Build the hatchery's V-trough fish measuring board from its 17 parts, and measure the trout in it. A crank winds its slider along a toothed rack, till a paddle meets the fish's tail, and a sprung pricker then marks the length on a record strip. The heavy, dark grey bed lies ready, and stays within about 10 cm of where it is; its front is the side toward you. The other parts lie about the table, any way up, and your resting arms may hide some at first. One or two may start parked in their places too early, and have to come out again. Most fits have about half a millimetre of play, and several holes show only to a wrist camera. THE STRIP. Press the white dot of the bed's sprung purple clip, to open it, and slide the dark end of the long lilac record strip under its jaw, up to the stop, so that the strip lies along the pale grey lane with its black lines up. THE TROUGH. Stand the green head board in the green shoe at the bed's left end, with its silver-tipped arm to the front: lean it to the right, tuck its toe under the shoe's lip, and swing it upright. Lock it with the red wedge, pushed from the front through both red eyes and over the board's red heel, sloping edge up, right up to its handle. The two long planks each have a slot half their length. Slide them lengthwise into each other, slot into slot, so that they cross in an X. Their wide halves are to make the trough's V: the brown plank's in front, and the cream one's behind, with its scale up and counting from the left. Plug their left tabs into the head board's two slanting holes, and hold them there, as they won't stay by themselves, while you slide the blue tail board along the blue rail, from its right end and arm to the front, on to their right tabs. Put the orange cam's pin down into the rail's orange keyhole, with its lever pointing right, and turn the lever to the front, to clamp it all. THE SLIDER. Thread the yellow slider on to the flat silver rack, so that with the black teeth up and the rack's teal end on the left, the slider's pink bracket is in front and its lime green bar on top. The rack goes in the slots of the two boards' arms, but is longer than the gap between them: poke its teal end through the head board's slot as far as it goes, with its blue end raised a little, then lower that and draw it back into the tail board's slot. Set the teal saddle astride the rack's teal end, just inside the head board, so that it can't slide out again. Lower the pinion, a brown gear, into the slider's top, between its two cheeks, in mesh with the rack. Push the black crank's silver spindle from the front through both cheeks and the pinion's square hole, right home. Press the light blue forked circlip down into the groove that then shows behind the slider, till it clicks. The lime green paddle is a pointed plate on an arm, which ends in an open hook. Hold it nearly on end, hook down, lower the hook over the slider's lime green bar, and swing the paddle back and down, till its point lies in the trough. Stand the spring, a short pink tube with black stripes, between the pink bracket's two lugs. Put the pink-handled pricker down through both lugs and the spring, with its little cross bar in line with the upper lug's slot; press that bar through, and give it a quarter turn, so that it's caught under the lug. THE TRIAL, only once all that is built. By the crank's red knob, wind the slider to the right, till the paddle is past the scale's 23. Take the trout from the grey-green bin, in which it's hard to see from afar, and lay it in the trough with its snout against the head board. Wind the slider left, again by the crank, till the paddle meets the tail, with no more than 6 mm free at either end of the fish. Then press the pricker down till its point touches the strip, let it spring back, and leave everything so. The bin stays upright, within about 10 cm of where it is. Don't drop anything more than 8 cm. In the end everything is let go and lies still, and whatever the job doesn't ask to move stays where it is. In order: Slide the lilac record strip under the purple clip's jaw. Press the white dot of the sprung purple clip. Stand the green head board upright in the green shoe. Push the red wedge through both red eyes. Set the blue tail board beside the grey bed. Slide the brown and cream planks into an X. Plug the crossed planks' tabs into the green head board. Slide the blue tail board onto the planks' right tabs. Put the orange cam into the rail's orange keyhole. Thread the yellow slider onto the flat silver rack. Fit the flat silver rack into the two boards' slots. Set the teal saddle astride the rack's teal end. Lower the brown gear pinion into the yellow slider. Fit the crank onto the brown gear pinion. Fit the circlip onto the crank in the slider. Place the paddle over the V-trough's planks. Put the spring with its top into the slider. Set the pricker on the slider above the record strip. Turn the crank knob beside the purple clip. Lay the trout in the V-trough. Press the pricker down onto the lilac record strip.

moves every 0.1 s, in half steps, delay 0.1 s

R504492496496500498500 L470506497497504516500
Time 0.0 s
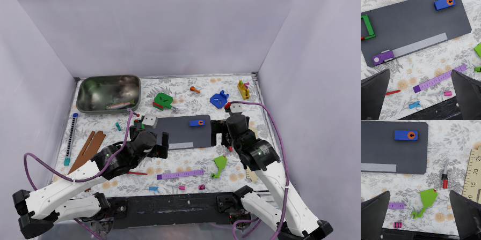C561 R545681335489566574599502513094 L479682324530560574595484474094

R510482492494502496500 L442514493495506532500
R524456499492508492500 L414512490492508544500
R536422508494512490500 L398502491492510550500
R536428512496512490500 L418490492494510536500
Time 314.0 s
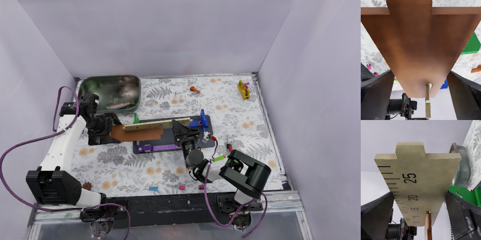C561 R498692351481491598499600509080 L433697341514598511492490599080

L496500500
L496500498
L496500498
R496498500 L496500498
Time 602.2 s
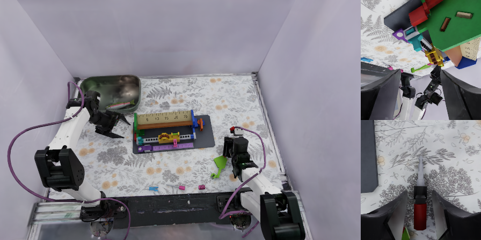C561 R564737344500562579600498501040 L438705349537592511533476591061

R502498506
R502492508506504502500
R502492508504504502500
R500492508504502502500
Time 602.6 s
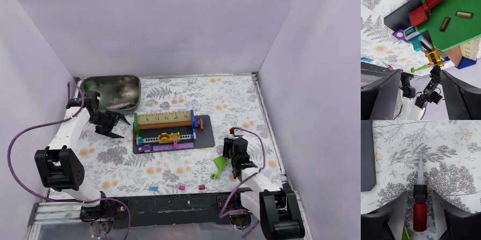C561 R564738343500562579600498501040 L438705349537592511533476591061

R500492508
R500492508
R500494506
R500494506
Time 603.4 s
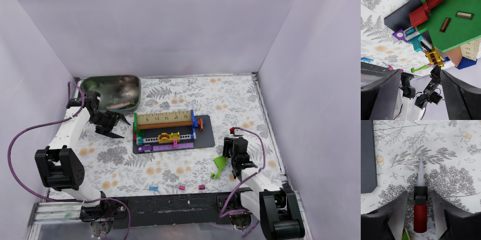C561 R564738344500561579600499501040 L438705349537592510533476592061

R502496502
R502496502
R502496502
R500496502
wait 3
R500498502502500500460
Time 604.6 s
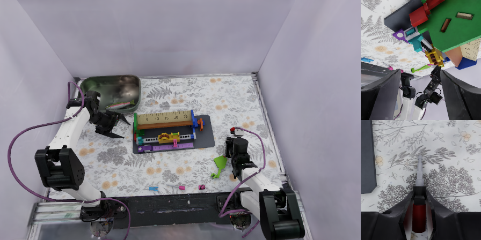C561 R564738344500561579600499500020 L438705349537592510533477592061

R500498502502500500481
R500490502498500500490
R500482500492500500490
R499458514496500500490
R499442524500500500490
R501464512
R502492496492500500490
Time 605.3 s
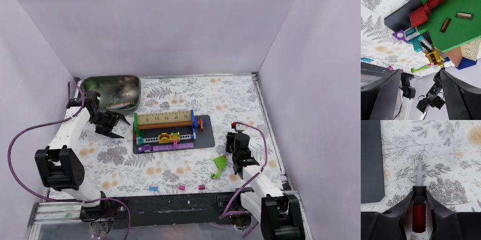C561 R564729349500557582600500500020 L438705349537592510533477592061

R505516484486500497490
R503520482486500497490
R503514486490500498490
R502510490492500500490
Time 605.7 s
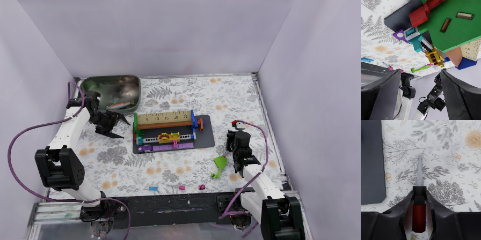C561 R564728349500558581600499500020 L438705349537592510533477592061

R500508494
R500504496
hold
hold
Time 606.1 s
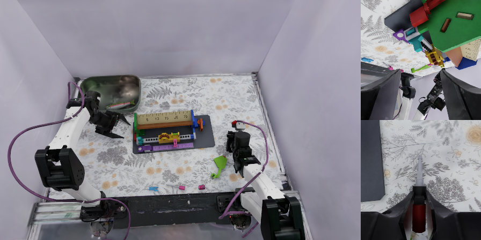C561 R564729348501560580600499500020 L438705349537592510533477592061

hold
hold
hold
R491482518502502500490
R482466533502506500490
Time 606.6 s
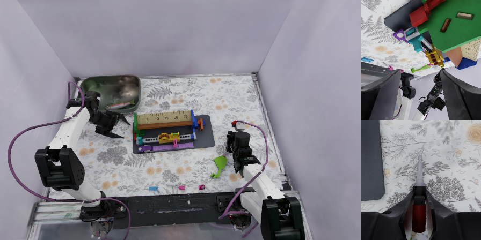C561 R564729348501561580600499500020 L438705349537592510533477592061

R464462552498504500490
R451470562494504498490
R458490550490504498490
R466478537482506489490
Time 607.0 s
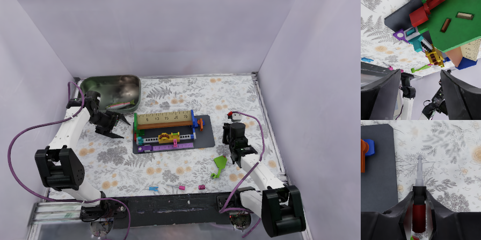C561 R558722357499561580600500502020 L438705349537592510533477592061

R477456525477508481490
R473428517477504471490
R474422501478500463490
R485458467472498457490
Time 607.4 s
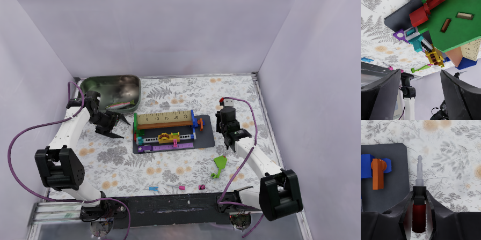C561 R550711366501564577600494503020 L438705349537592510533477592061

R498490446466496450490
R511516436465496444490
R517522435465494440490
R519518439469492441490
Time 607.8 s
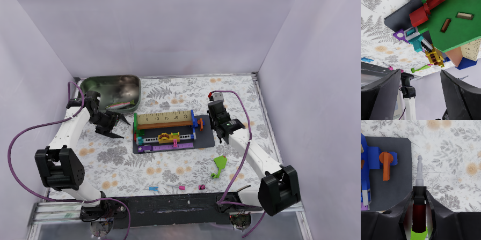C561 R545706362509571569597478509020 L438705349537592510533477592061

R521510443473490441490
R522504447477488439490
R522502447479488439490
R520498451483486437490
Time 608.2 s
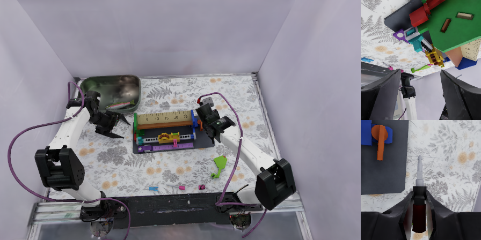C561 R543708355521576561589459520020 L438705349537592510533477592061

R520496453483486437490
R518490457487484435490
R518484461489484435490
R516480463491482436490
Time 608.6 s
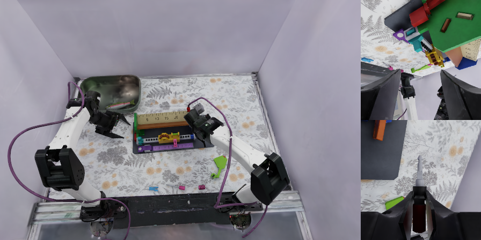C561 R541709349533575558576443531020 L438705349537592510533477592061

R514474465493482436490
R507470468497482434490
R501466470499480434490
R489462471505480434490
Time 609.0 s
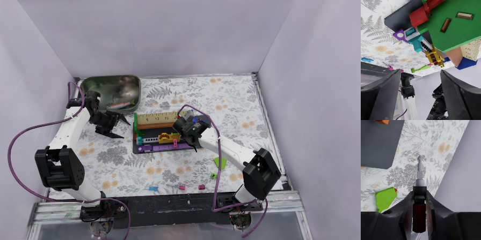C561 R538708345543568559557429541020 L438705349537592510533477592061

R481458471511480436490
R463458472519482445490
R451462472524482453490
R455466476526486463490
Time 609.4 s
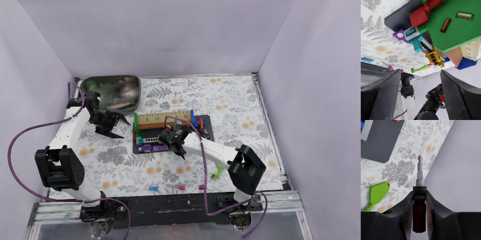C561 R529706341549557566535418545020 L438705349537592510533477592061

R453474478529490475490
R449478480531494485490
R439484479532494493490
R459484484526494493490
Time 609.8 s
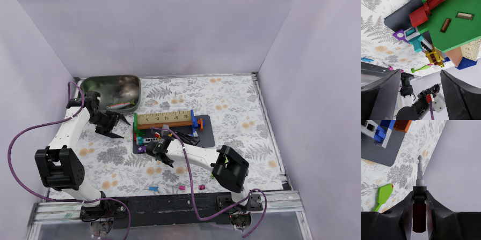C561 R518706337548549573529413539020 L438705349537592510533477592061

R459492480526496499490
R457496480526500505490
R443500479528500509490
R435512475527500513490
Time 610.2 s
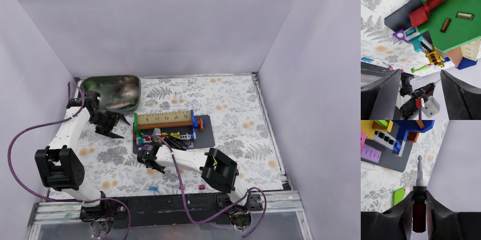C561 R508708334544546577536412532020 L438705349537592510533477592061

R437516471527502517490
R455510478525504515490
R455514480525506519490
R457518480523508521490
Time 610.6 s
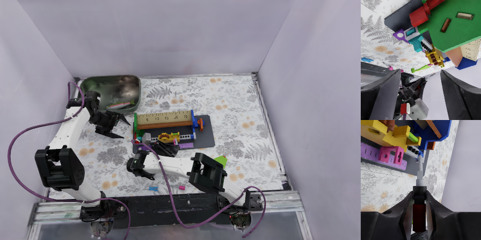C561 R496713330539545580549416523020 L438705349537592510533477592061

R467514484521506515490
R471518487519506513490
R478516489516504511490
R478514493516504511490
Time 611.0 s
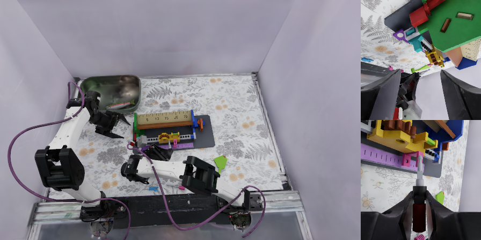C561 R488718328537545581561423515020 L438705349537592510533477592061

R482510493512502507490
R486510497512502505490
R492510504510500500490
R498510506508500498490
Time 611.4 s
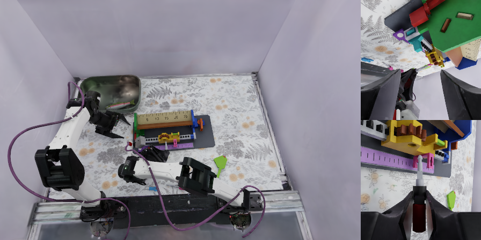C561 R484720328536545582568427511020 L438705349537592510533477592061

R498510510508500496490
R498510510508500496490
R498510510508500496490
R502508510508500494490
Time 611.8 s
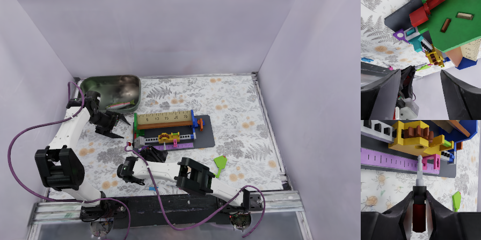C561 R482723328535546582570429510020 L438705349537592510533477592061

R506504510508500494490
R508498510506500494490
R510496508506500492490
R512494507506498490490
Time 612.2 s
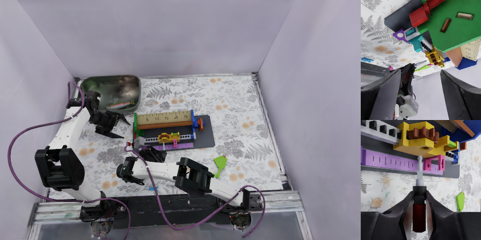C561 R481724329535546582571430509020 L438705349537592510533477592061

R512494507506498490490
R512496505506498490490
R512496505506498490490
R512496505506498490490
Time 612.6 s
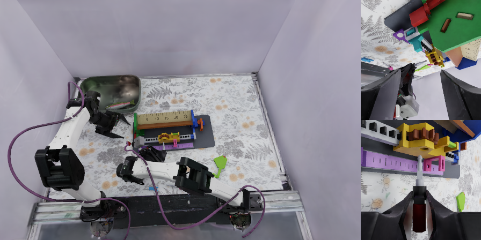C561 R481724329534546582571431509020 L438705349537592510533477592061

R512496505504498490490
R512496503502498492490
R510498500502500492490
R508500498
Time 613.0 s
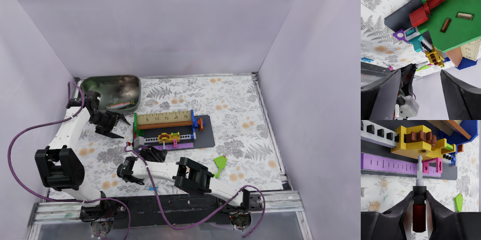C561 R481723330535543583570429508020 L438705349537592510533477592061

R504498498
hold
hold
R496498500
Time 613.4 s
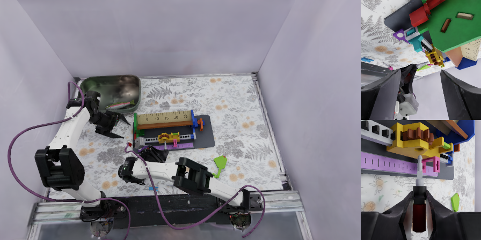C561 R483724330537541583567426507020 L438705349537592510533477592061

R496498500
R496498500
R496498500
R496498500
R496498500
R496498500
R494498504
R494498506
R494500510500498500490
R493502514
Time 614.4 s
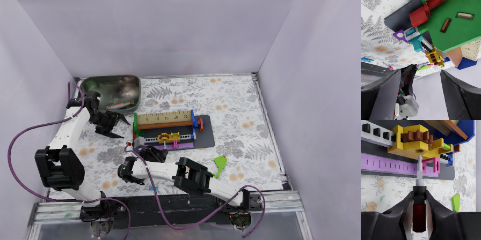C561 R482723330536542584568427507020 L438705349537592510533477592061

R495504518
R493504524
R495506526
R495504526
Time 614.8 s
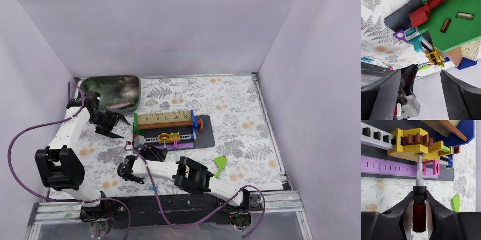C561 R482723331536542583568427507020 L438705349537592510533477592061

R495504524
R493504522
R493504522
R493504522
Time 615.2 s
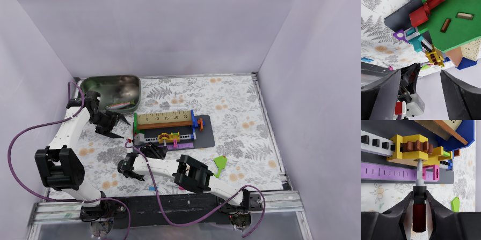C561 R482723334536542583568427507020 L438705349537592510533477592061

R493504520
R493504516
R493502512
R496502510
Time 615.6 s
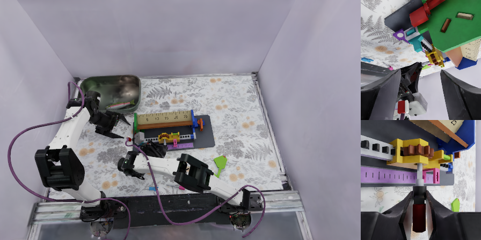C561 R482723335536542583568427507020 L438705349537592510533477592061

R496502510
R496502508
R498502506
R500502504
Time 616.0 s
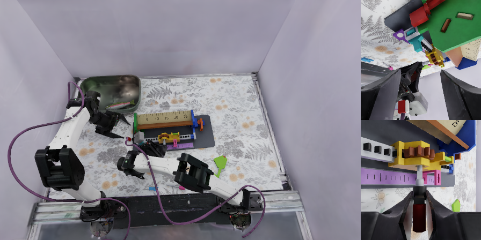C561 R481723336536542583568427508020 L438705349537592510533477592061

hold
hold
hold
hold
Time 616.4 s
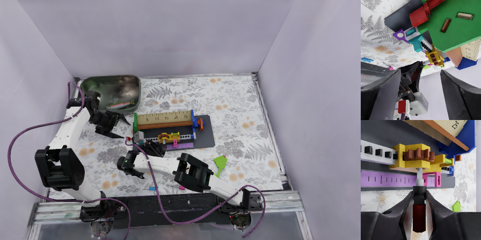C561 R481723336535541584568427507020 L438705349537592510533477592061

R502500500
R502502502
R502500506
R502500508
R501500512
R499500514
R497500514
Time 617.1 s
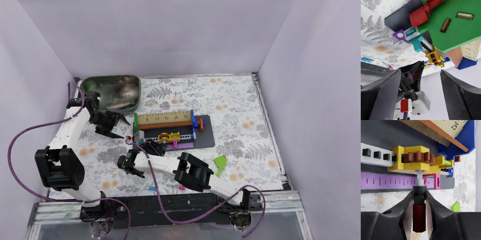C561 R481723338536542584568427507020 L438705349537592510533477592061

R497500514500502502490
R498500510
R496500506
R498500504
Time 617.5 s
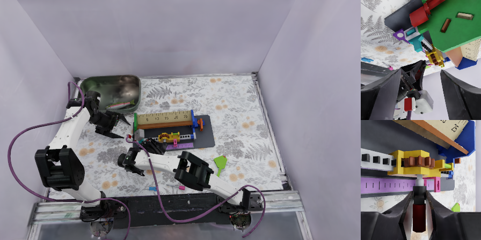C561 R481723339536541584568427507020 L438705349537592510533477592061

R496500504
hold
hold
hold
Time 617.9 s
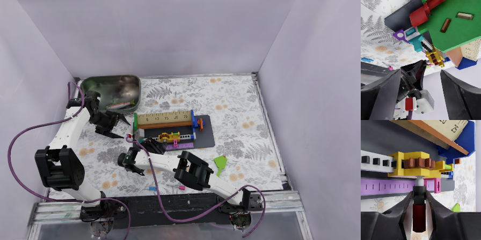C561 R481724340536541584568427507020 L438705349537592510533477592061

hold
hold
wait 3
R496502500498498504490
R494502502498498510490
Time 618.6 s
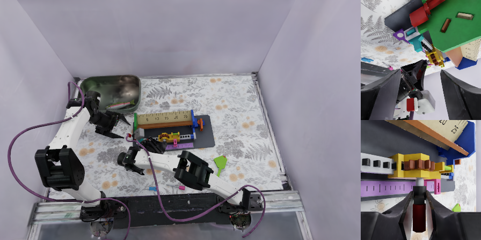C561 R481723340536541584568427506020 L438705349537592510533477592061

R496502506498500510490
R502498506498500508490
R504498508498502508490
R502498510498502510490
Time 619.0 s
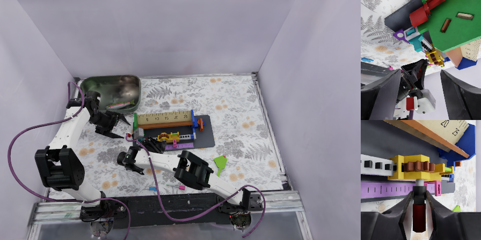C561 R480724341535541584568427507020 L438705349537592510533477592061

R501498514500502510490
R501498516499502512490
R501498518499504512490
R501498520499504512490
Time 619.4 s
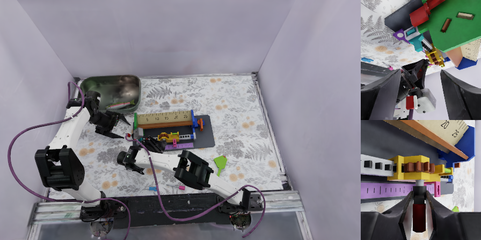C561 R480723341535541584566426509020 L438705349537592510533477592061

R501498520501506514490
R501498520501506514490
R501498520501506514490
R501498520501506514490
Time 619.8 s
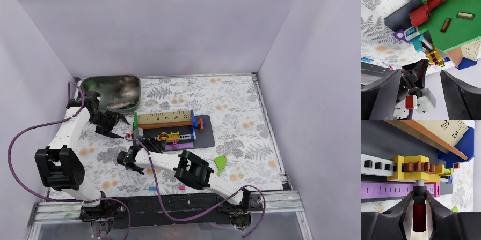C561 R480723341535541584566425509020 L438705349537592510533477592061

R501498518501506514490
R501498520501506516490
R501500518501506514490
R501500518501506514490
R504498510502504510490
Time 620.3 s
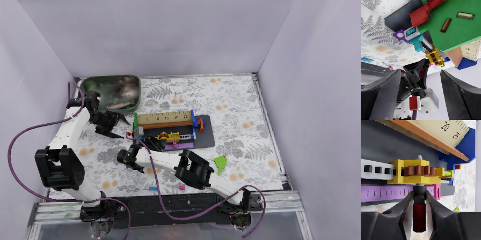C561 R480723343535542584568427508020 L438705349537592510533477592061

R504498504500502506490
R504498504
R504500504
R502500502
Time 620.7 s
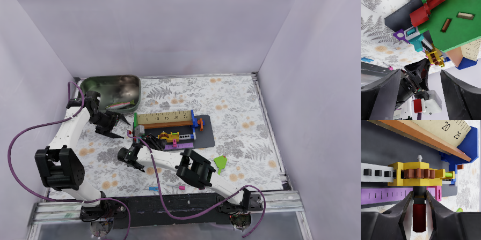C561 R480723343534544583570430508020 L438705349537592510533477592061

R502500502
hold
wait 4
R500498500 L494502494506514506464
R496498498500500500490 L489506487511528515464
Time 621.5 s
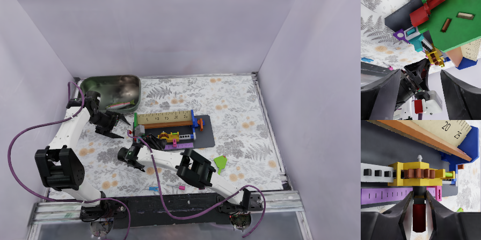C561 R480723343534544583571430508020 L438705349537592510533477592057

R498498498500500500533 L483508481517542521474
R498498500500500500533 L475508479521548525500
R498498500500500500530 L473506477523554527500
R494498490 L471502475523556527500
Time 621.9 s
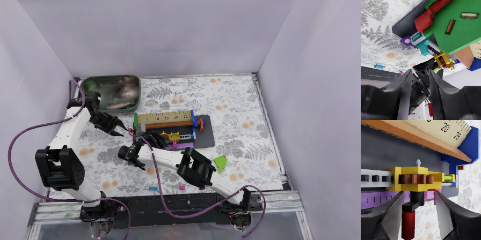C561 R481723345535544583572431507051 L436707347532594510547475584026

R491496486 L469498475525556529500
R491496488 L467494474525558529500
R491496488 L465494476523558531500
R491496488 L463492478521558531500
